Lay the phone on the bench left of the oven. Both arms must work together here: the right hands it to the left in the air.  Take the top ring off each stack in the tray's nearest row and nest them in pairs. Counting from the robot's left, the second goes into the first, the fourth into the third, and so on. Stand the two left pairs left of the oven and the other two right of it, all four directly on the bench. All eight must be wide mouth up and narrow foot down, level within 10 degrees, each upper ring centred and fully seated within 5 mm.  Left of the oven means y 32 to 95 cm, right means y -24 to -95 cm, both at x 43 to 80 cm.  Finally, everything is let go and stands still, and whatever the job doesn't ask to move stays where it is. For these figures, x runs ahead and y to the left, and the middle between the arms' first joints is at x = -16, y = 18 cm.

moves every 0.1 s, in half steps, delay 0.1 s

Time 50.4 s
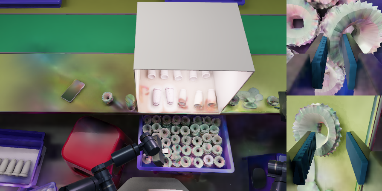C564 R692783376513587548512547412030e669744277 L534843309538591484509479403014e450767278

R462482414489500500500 L457424512496476506490
R448488398489498500500 L432416515494464507490
R435490389487498499500 L417410515492452508490
R420502395485498500500e495536478 L408414519495448509490
R409510405485498500500e481538491 L407416522494448507490
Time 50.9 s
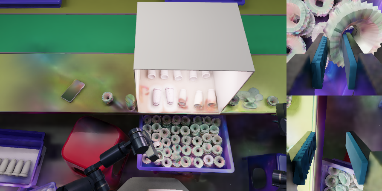C564 R678778351513591539512538408030e673750268 L518820313537593492542476412014e440771278

R397522421485498500500 L402422526494448505490
R390530435485498500500 L399426530495446504490
R382536452486498502500 L395432536495446502490e464498514
R379542464487498501500 L393440539494448501490e459492521
R377544470487498501500e450518526 L391446546496448500490
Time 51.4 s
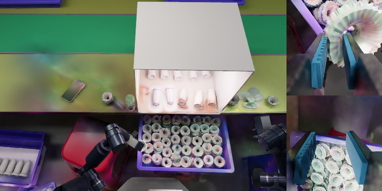C564 R649785333511596526511525404030e663759270 L490800321534594505581473448014e432773279

R376546472487496501500e450512526 L390450547497448497490
R379546473487496501500 L390452547496448495490
R377546474487498501500 L389454550496446495490e443482525
R377546474487498501500 L389456552497446493490e433476528
R376546472487498501500e433506526 L387456555497448493490
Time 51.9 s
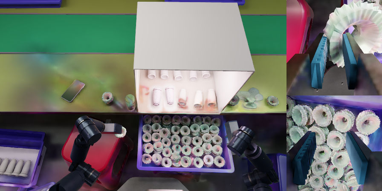C564 R616798326510598515513514402030e645765278 L460786335532593518595468496014e421769284

R376546472487498501500e434500525 L394460567496444491490
R379544473487496501500 L403462576497442488490
R376544472487498501500 L413470589497444488490e448462525
R376544472487498501500 L423474602498444486490e448458525
R379550473487498501500 L436482607500446485490
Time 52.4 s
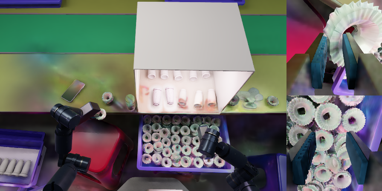C564 R582811318509600502513501401030e624767282 L433777355529591530579460546014e409761290

R382554472487498501500e420492503 L450490610498450486490
R399566475490498502500e432496495 L465496594499462487490
R416578478490498502500 L477502576501470488490
R444578483494500501500 L487512545499482494490
R469576490 L495518518499492498490
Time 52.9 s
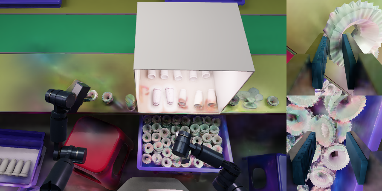C564 R557827312508599493514492401030e606767282 L423776379527588540551452571013e407752296

R487554495 L499510507
R497532497
R499516498
hold
hold
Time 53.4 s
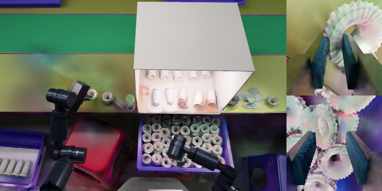C564 R553839311508599492514491401030e603769278 L422778381526588540548452573013e407752296

hold
R500508500498500501500 L502506499496492495490
R501518497 L502512499490482493490
R503528497 L508522499483464490490
R503534497498500501500 L512530497475450487490
R501528497 L510528498481462491490
